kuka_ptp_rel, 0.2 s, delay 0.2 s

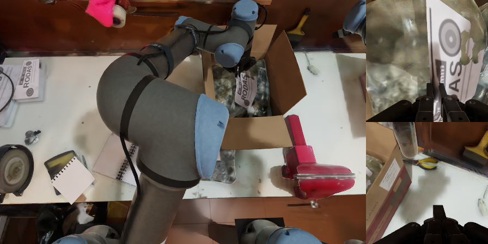R joints -113 -117 -82 -48 114 -44, 678 -583 366, 48 22 -85, 42 -91 0, 0. L joints -117 -137 -65 -60 82 -28, 642 -256 198, 4 -19 -98, -1 -98 19, 9. Camera 82 6 890, 44 -3 -90, -3 -100 2

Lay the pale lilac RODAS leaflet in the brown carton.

R: GRIP(0.1)
L: PTP_REL {A1 0.45, A2 0.14, A3 -1.09, A4 0.43, A5 0.38, A6 0.55}
L: GRIP(0.2)
